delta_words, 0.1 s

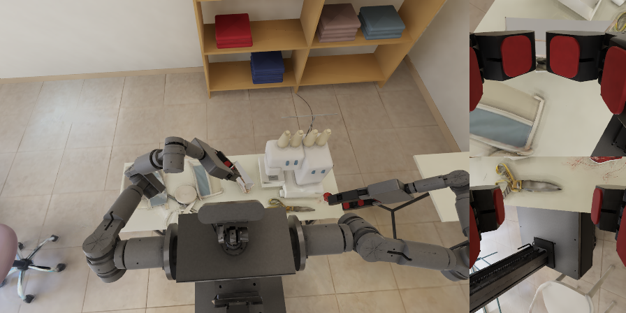R 472 1150 334, -67 75 2, 75 67 -3, 106. L -25 1098 488, 42 89 17, 53 -9 -84, 2. Camera 1280, -1 89 46, 100 2 0

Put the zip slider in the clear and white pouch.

R up 2 away 2 tipaway 0 L right 25 up 19 near 9 tipaway 2 cw 1 tipleft 5 close 2
